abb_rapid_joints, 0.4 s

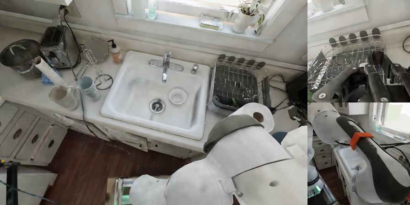R joints -38 21 -45 -113 98 100 74, 350 -597 245, 97 -7 -25, -15 -94 -31, 17. Camera 103 36 809, 45 -3 -89, -4 -100 1
MoveAbsJ [-38.4,21.4,-44.6,-112.7,98.0,100.1,74.0], vmax, fine, tool0;
g_MoveTo 16.8;

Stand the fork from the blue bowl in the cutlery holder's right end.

MoveAbsJ [-40.1,23.2,-43.8,-113.2,99.7,97.0,70.8], vmax, fine, tool0;
g_MoveTo 0.6;
